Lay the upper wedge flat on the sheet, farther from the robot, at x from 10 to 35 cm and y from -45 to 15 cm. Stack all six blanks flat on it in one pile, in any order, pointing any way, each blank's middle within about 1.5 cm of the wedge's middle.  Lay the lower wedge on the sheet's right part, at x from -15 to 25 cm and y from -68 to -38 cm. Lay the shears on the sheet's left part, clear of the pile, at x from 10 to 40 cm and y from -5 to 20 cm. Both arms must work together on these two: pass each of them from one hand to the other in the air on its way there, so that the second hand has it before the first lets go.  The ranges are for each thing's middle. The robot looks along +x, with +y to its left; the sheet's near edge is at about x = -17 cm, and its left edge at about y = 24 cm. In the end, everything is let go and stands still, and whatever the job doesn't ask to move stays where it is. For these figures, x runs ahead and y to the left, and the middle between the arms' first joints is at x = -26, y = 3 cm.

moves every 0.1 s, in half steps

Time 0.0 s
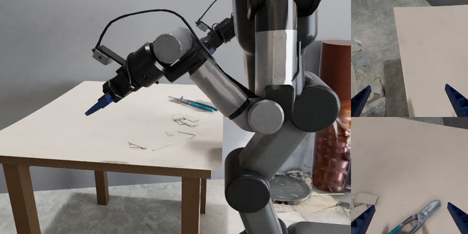C521 R516568607421559483478499598101e616538573 L446570457424561524529499596101e549564428

R490504482494490502460
R483508464487480505460
R461518423472456510462
R444526391460436514481e431502583
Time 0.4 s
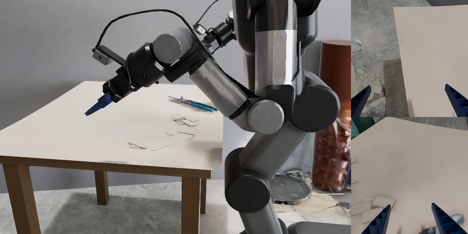C521 R510571595425550457456511589054e610540579 L446570457424561524529499596101e549564428

R434528380467426514493e406500596
R442534381480424509500
R438530378494420511500
R438526378504416514500e338490568
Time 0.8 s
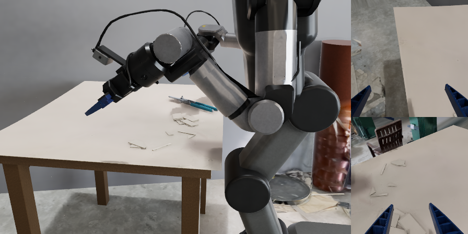C521 R501577573453539421419516556050e589542593 L446570457424561524529499596101e549564428

R440528378514418514500e338470557
R447536384527422513500
R448536381537426517500
R447532379543428521500
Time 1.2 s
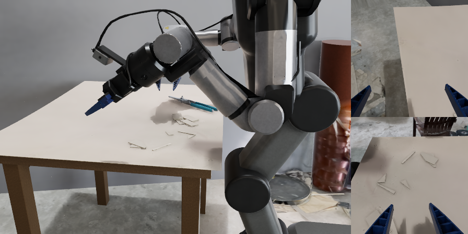C521 R489587545501555417400500500050e554537598 L446570457424561524529499596101e549564428

R451530373543430525500e352474458
R453532372546430526500e354470436
R456536375554442531500
R455536372558452541500
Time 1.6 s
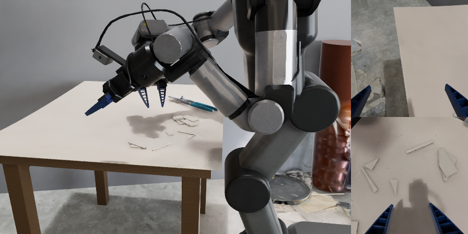C521 R480596521517584448411491456050e528533585 L446570457424561524529499596101e549564428

R460536369558454545500
R462536368558456545500e402464374
R468530383550460537500e417456370
R471528406544466533500
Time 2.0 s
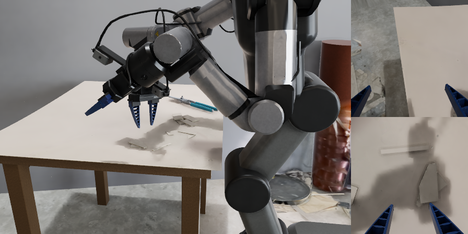C521 R473603500501599483428489432050e512528564 L446570457424561524529499596101e549564428

R478518438525482518500
R492512456508494503500
R491506484e488478481
R499502492e490480496
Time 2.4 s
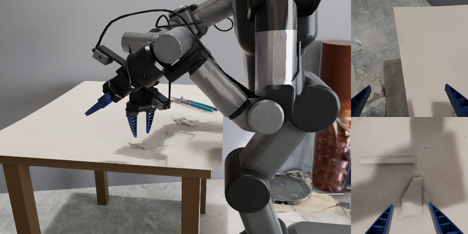C521 R471606490496600493433492426050e508526550 L446570457424561524529499596101e549564428

R493498505
R497498503
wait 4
R498502501
R496506502
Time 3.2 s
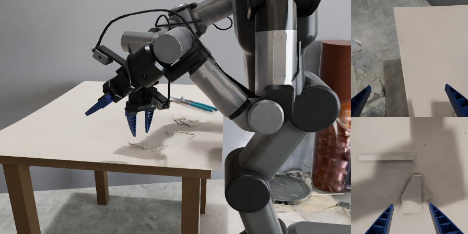C521 R470606490495600494433492426050e507524550 L446570457424561524529499596101e549564428

R496508502
R498508501e490476502
R500508500e487470501
R490502508
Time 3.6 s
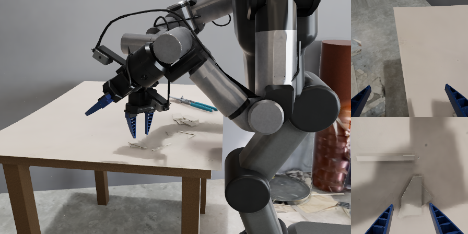C521 R470607490495600494434492426050e506521550 L446570457424561524529499596101e549564428

R493504505
R494506502
R496506502e495486498
R499508498e493484499
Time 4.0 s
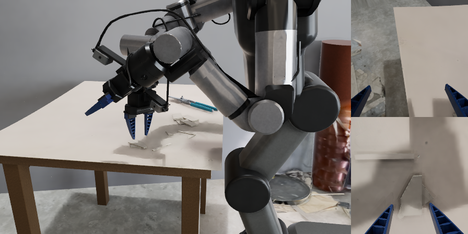C521 R469608491495600494434492426050e505520550 L446570457424561524529499596101e549564428

R493504505
R495504504
R496504502
R496506502
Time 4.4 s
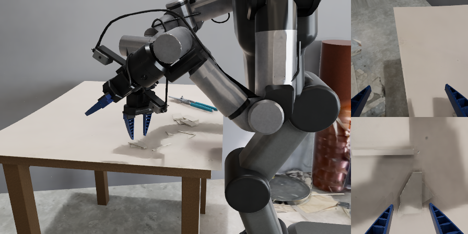C521 R468609492494600494433492426050e505519550 L446570457424561524529499596101e549564428

R498508501
R502510499e497492497
R502510499e497492497
R496504502
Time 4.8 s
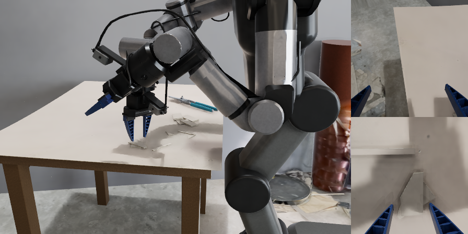C521 R468611492495600494433492426050e505518549 L446570457424561524529499596101e549564428

R497504499
R500506496
R501508497
R503510497
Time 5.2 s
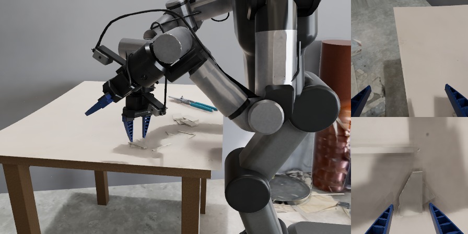C521 R467611492494600494433492426050e505518549 L446570457424561524529499596101e549564428

R504512498
R504508498
R502508499
R501510497
